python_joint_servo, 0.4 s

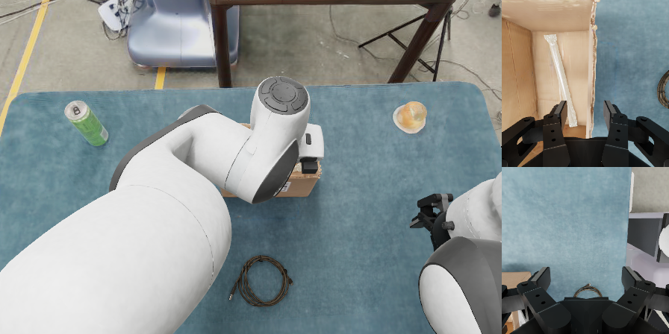R joints 0 -40 -1 -154 0 113 44, 328 -254 299, -2 0 -100, -100 -1 2, 85. L joints -27 16 0 -121 3 140 15, 526 -15 151, 6 1 -100, -100 -2 -6, 44. Camera 230 30 864, 40 -1 -91, 0 -100 1
right.servo_j([0.003, -0.696, -0.015, -2.694, -0.005, 1.981, 0.769])
right.gripper.move(0.085)
left.servo_j([-0.468, 0.278, -0.007, -2.108, 0.051, 2.435, 0.256])
left.gripper.move(0.044)

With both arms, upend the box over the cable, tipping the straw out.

left.servo_j([-0.466, 0.177, -0.010, -2.067, 0.043, 2.295, 0.268])
